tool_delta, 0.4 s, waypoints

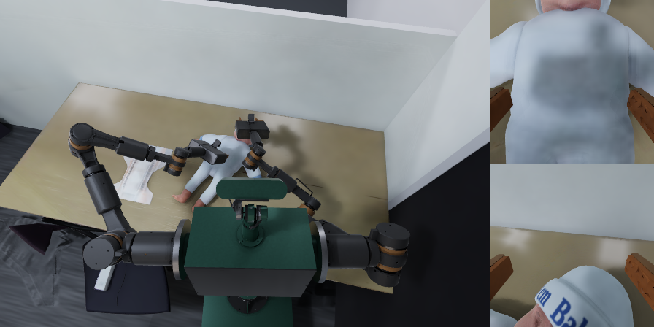R 11 973 795, -16 41 90, 98 16 10, 72. L -118 994 625, 41 77 49, 80 -4 -59, 72. Camera 1141, 0 87 49, 100 0 0

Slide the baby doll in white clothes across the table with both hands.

R488505504500500500500 L494500514500500499500
